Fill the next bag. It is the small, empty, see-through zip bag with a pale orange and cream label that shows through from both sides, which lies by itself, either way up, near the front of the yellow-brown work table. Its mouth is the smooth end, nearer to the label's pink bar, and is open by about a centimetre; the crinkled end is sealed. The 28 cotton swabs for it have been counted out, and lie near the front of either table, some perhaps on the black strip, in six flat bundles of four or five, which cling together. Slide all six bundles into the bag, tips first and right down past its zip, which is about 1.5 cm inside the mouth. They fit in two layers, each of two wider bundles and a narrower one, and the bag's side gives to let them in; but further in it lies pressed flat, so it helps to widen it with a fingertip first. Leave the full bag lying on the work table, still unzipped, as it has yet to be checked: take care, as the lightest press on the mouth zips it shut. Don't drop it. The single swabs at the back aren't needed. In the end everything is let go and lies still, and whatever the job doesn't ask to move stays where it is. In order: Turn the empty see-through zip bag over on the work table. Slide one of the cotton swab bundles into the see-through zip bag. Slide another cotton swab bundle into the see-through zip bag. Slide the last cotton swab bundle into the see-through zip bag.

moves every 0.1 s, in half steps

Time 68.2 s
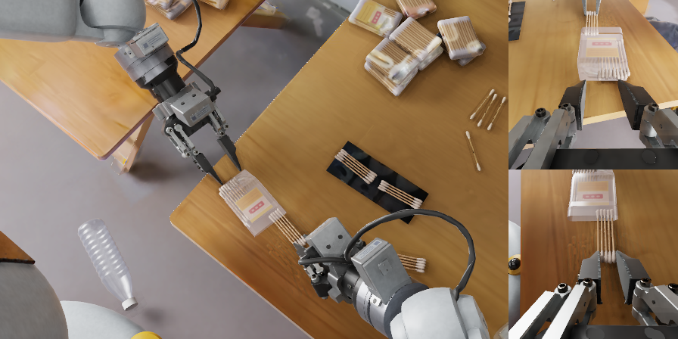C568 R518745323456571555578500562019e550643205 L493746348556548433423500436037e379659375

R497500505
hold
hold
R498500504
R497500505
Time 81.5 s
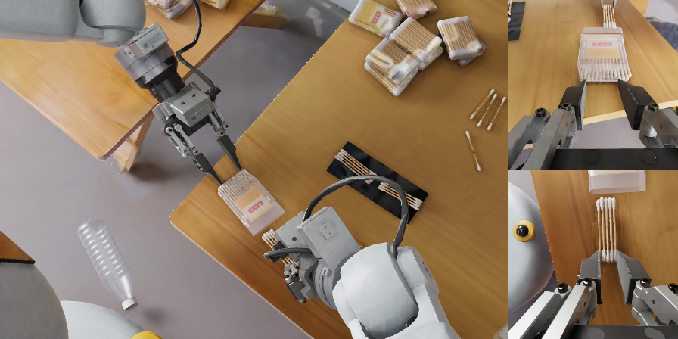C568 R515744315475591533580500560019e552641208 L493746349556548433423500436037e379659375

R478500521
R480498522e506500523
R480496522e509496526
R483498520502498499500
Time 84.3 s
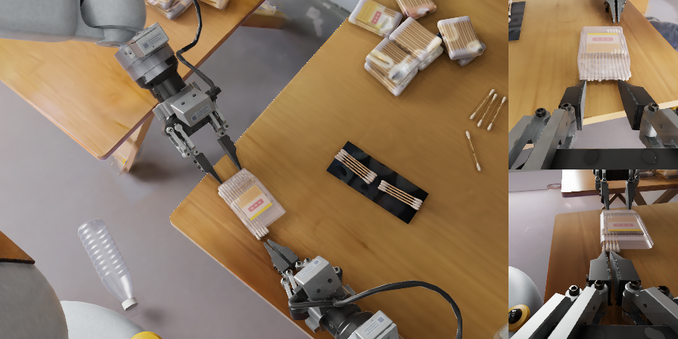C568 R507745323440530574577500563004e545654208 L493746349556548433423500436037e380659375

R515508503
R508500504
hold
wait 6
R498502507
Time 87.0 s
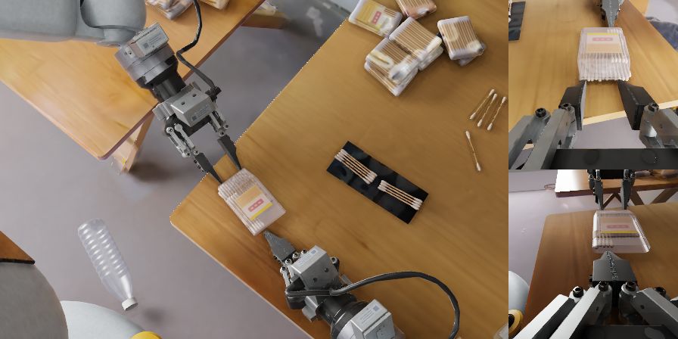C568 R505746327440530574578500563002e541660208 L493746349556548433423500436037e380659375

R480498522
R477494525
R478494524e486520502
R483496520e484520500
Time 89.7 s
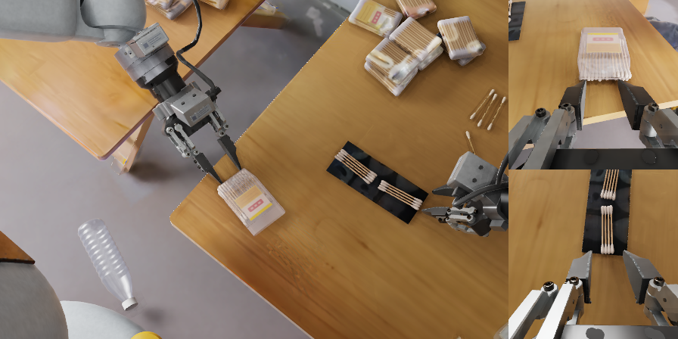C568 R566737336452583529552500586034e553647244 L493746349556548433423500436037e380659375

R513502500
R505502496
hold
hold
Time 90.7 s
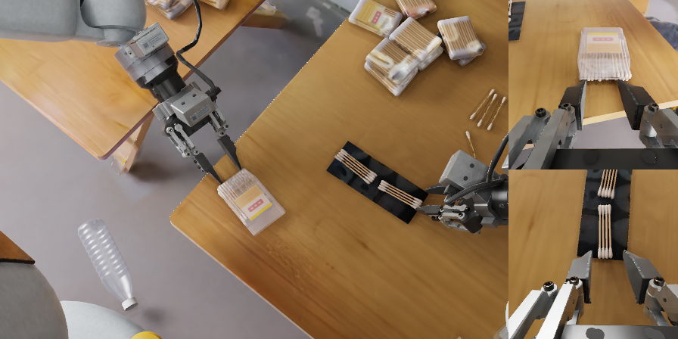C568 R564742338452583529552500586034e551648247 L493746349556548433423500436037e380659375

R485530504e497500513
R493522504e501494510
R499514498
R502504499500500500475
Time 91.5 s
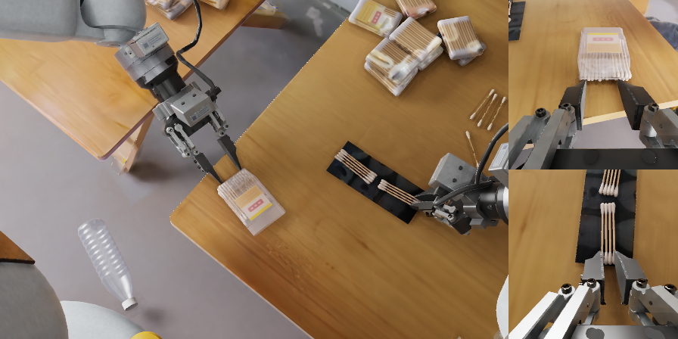C568 R562746338452583529552500586014e551648249 L493746349556548433423500436037e380659375

hold
R502500499500500500504
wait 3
R500490500
R499480498
R481468487500506497500
R461462475500510497500
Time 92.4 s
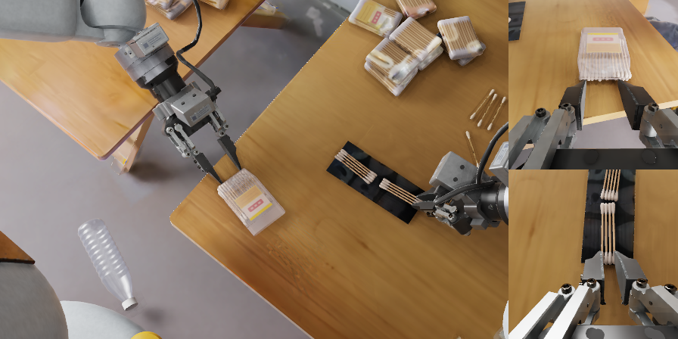C568 R561742336454584530555500583014e553646241 L493746349556548433423500436037e380659375

R419474453499514498500
R387486441499520498500
R369494425499520498500
R366494424500522500500
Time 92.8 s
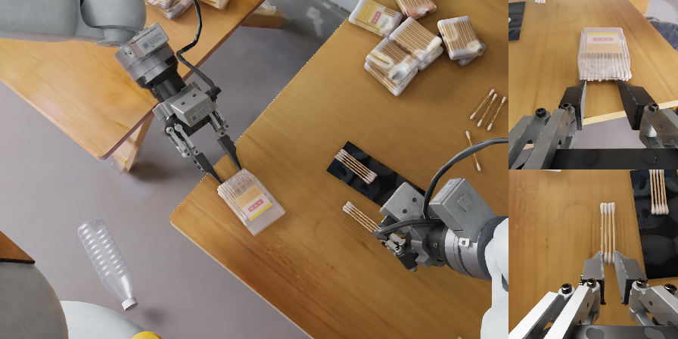C568 R543740324462585536569500572014e553642216 L493746349556548433423500436037e380659375

R372498432500520500500
R379502437499518498500
R408510468499512498500
R434518490498504501500e487522488
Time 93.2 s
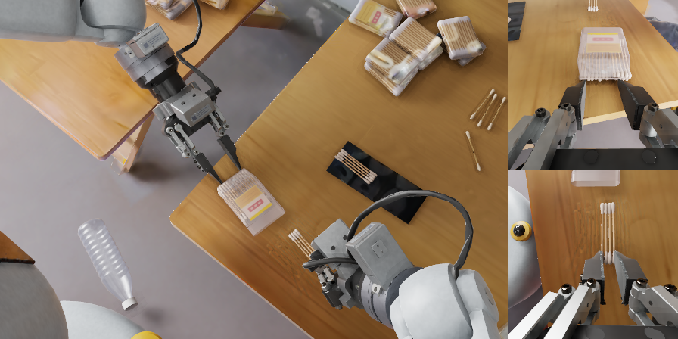C568 R524742314468586540578500563014e550639202 L493746349556548433423500436037e380659375

R465518506e491526502
R482516510
R496506508
R503504503
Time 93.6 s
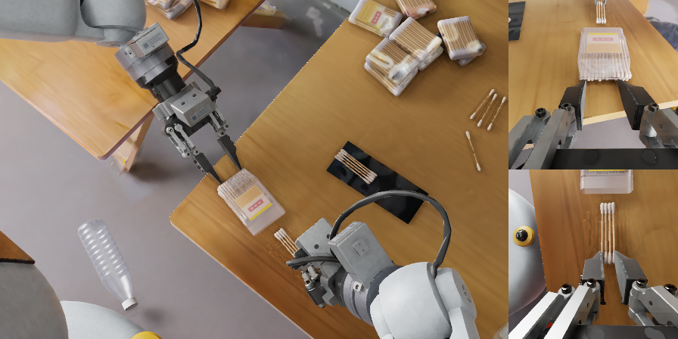C568 R520744315467586540578500563014e549642203 L493746349556548433423500436037e380659375

R503502500
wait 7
R498500504500500500506
R495500507
R490500513
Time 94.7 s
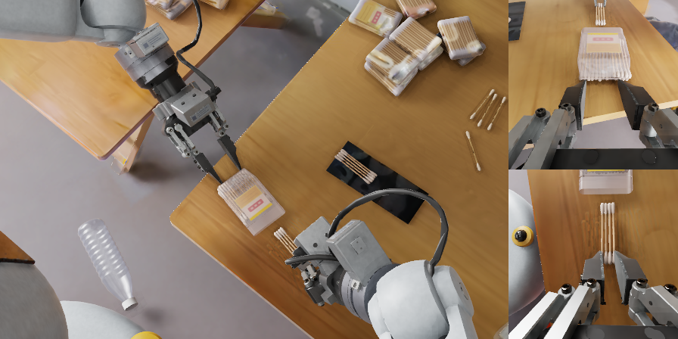C568 R519744316468586540578500563014e549643204 L493746349556548433423500436037e380659375

R489500517500498500500
R484498521
R484498521
R484498521
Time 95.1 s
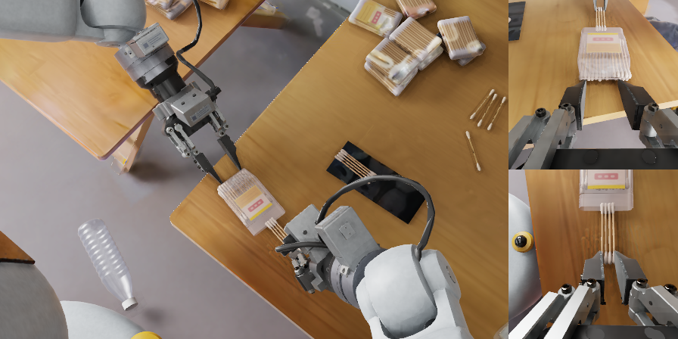C568 R516744320467586539577500563014e549646207 L493746349556548433423500436037e380659375

R485498523500498500500
R485498523500494500500
R484498521
R484500521501496502500
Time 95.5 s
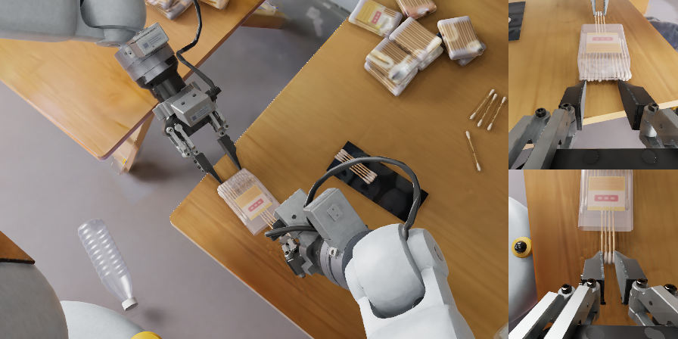C568 R512743325466586539575500566014e549648211 L493746349556548433423500436037e380659375

R481502518501494502500
R481504518
R480504520501498502500
R486504514
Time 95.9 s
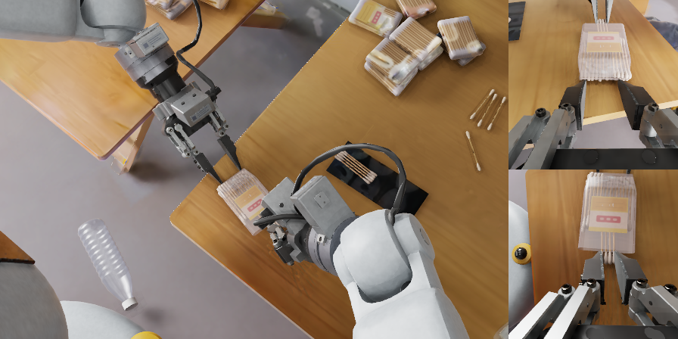C568 R508743329464585539574500567014e549651215 L493746349556548433423500436037e380659375

R492504509
R495504504501500502514e505492506
R500502500501500502513e505490503
R505502496500500500510
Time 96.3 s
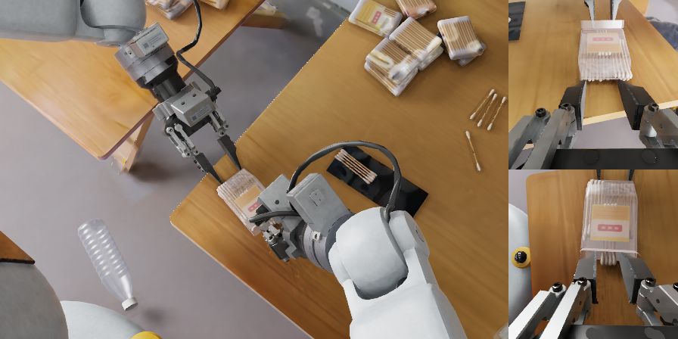C568 R507744331464584540574500568025e550650216 L493746349556548433423500436037e380659375

R506502498
R505502496
R505502496
hold
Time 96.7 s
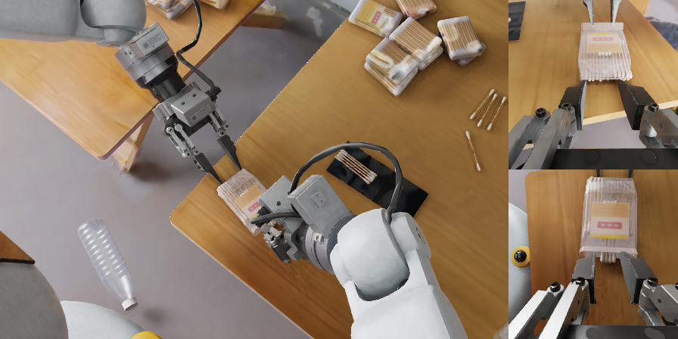C568 R507744330464584540574500568027e549650215 L493746349556548433423500436037e380659375

R503502497509502508500
R506502495520502517500
R514510483530506530500
R519512482541508539500
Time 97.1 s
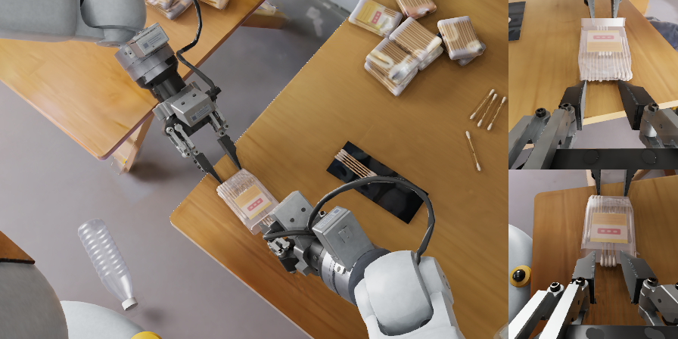C568 R507742330451567556574499567027e547651209 L493746349556548433423500436037e380659375

R527522472541508539500
R527524472541508536500
R523520481533508530479
R521522485525506523479e460562508
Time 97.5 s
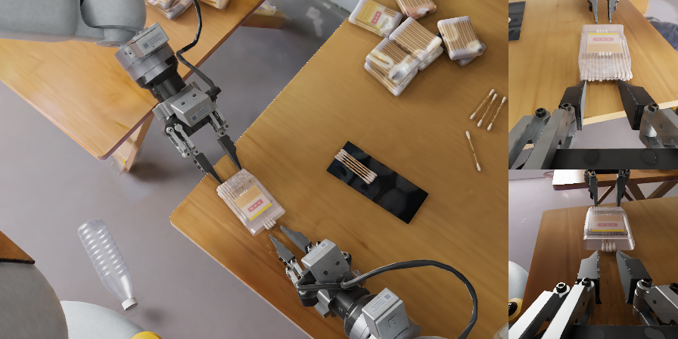C568 R510744326440534572577500564013e542657206 L493746349556548433423500436037e380659375

R519514495513504512486e471544506
R516514500
R508500504
R498498504
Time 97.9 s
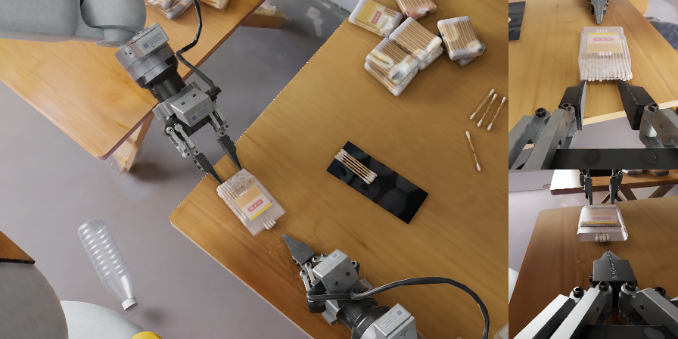C568 R513746326440530575578500562001e539662206 L493746349556548433423500436037e380659375

R497498503503498500505
R497498503503498500505
hold
hold
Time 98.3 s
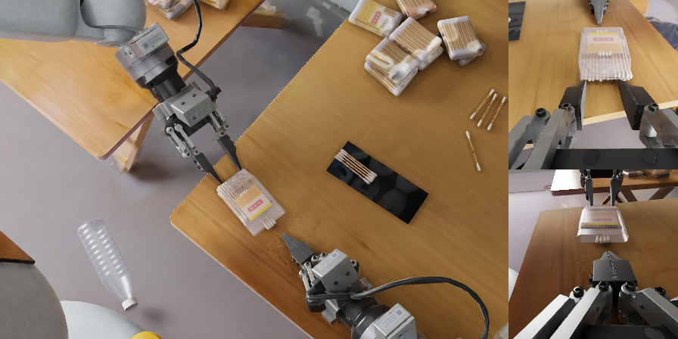C568 R512746326440529574578500563001e539663207 L493746349556548433423500436037e380659375

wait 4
R497500503
R494500505
R488500510
R482502513
R477500516
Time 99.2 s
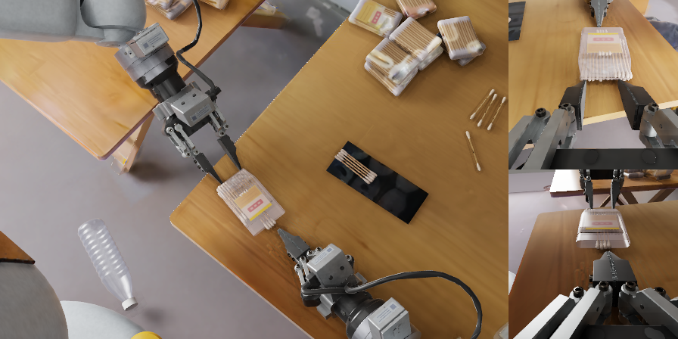C568 R510746328440529575578499563001e538664207 L493746349556548433423500436037e380659375

R477500516e486516496
R482500513e485516494
R488498510
R499500498
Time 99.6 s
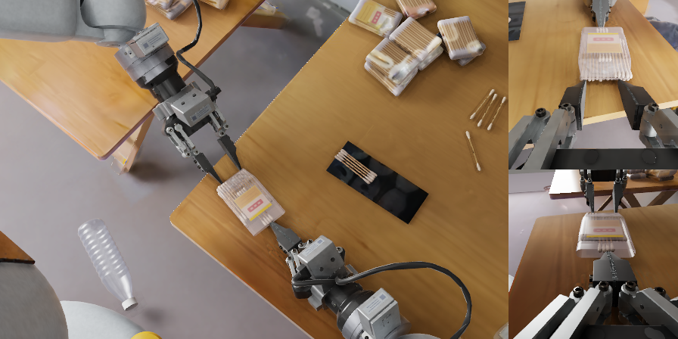C568 R508746331440529575578500563001e536666208 L493746349556548433423500436037e380659375

R504500489
R507500486
R508502488
R504502492
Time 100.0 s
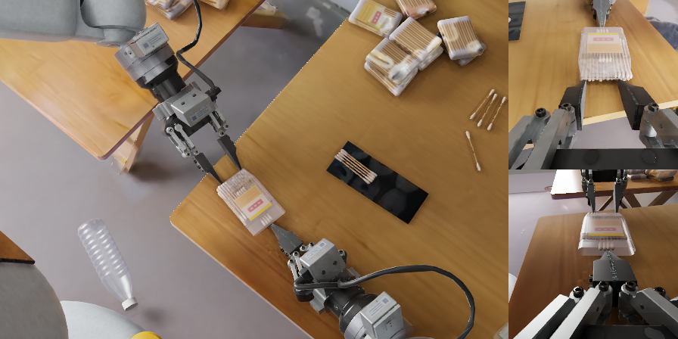C568 R508745329440529574578499563001e536666207 L493746349556548433423500436037e380659375

R503502495e492504491
R502502496e492504491
hold
R497502497
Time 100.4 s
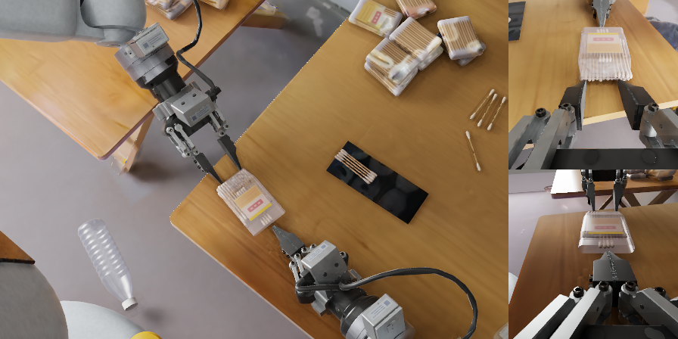C568 R509745329440529574578500563001e536666206 L493746349556548433423500436037e380659375

hold
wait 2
R498500504
R498500510
R490500519
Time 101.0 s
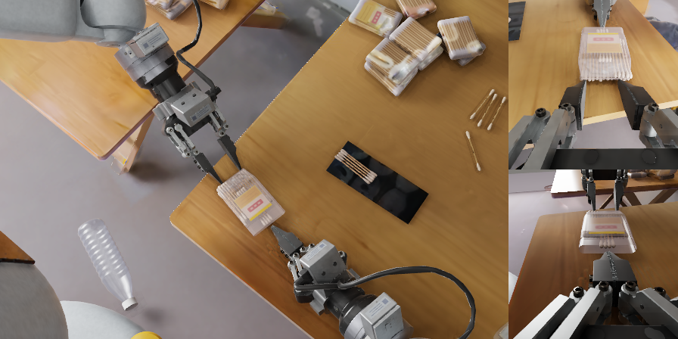C568 R508746330440529574578500563001e536666207 L493746349556548433423500436037e380659375

R485498526
R479498525
R478496524
R481496518e487514503
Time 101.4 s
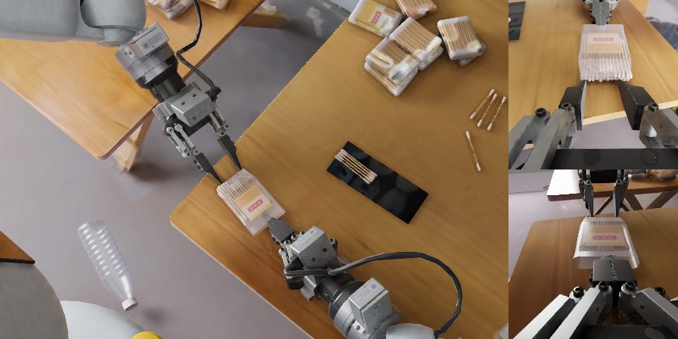C568 R505746334440529574578500563001e535668209 L493746349556548433423500436037e380659375

R486496514e487514500
R492496506
R497498503
hold
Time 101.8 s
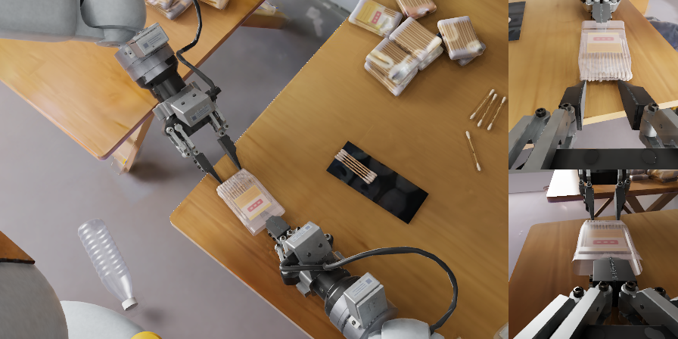C568 R504745335440529574578500563001e534670208 L493746349556548433423500436037e380659375

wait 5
R505498493
R510498487
R525494468
R540494454
